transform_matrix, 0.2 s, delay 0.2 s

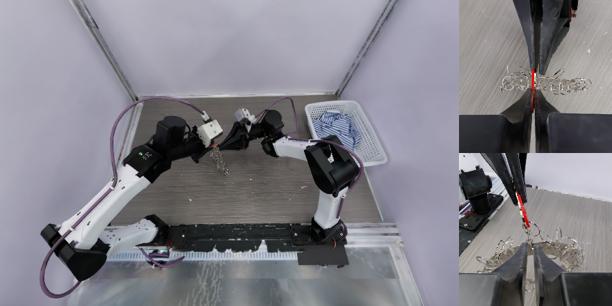R 281 57 216, -33 94 6, 94 33 -1, 8. L 255 93 262, 53 -67 -52, -84 -50 -21, 3. Camera -112 15 856, 49 2 -87, 0 -100 -3
right matrix: 0.035 0.943 -0.331 0.281 -0.054 0.332 0.942 0.057 0.998 -0.015 0.062 0.216; gripper: 0.008
left matrix: 0.117 -0.839 0.531 0.255 -0.548 -0.500 -0.670 0.093 0.828 -0.212 -0.519 0.262; gripper: 0.003

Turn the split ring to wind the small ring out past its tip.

right matrix: 0.037 0.943 -0.331 0.281 -0.053 0.333 0.942 0.057 0.998 -0.018 0.062 0.216; gripper: 0.009
left matrix: 0.118 -0.840 0.530 0.255 -0.549 -0.500 -0.670 0.093 0.828 -0.212 -0.519 0.261; gripper: 0.000
